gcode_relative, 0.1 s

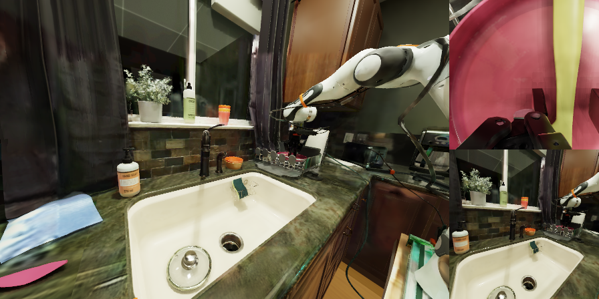R 610 -286 103, -9 6 -99, 34 94 2, 37. Camera 118 598 305, 81 -54 -21, -54 -84 6

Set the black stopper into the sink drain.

G91 G1 X-5.2 Y-0.8 Z14.2 A-0.3 B-0.7 C0.1 S36.1
